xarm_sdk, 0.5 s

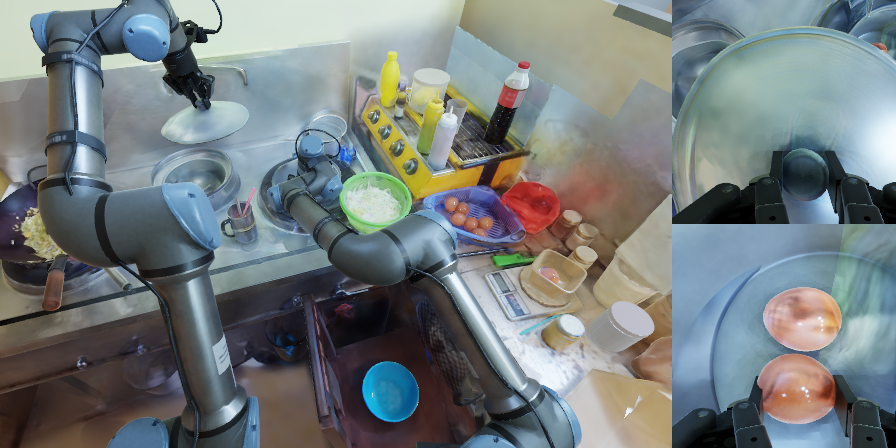R 873 118 -21, 34 16 -93, -5 -98 -18, 47. L 772 366 392, 24 -4 -97, -17 -99 0, 30. Camera -72 -43 859, 67 3 -74, 5 -100 0
right.set_servo_cartesian([873.1, 117.7, -21.0, -168.8, -18.8, -6.8])
right.set_gripper_position(459)
left.set_servo_cartesian([771.8, 366.0, 392.3, 179.8, -14.0, -9.8])
left.set_gripper_position(288)

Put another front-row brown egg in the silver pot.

right.set_servo_cartesian([873.1, 116.6, -23.3, -168.8, -18.7, -6.9])
right.set_gripper_position(583)
left.set_servo_cartesian([771.6, 366.0, 392.3, 179.8, -14.0, -9.8])
left.set_gripper_position(3)
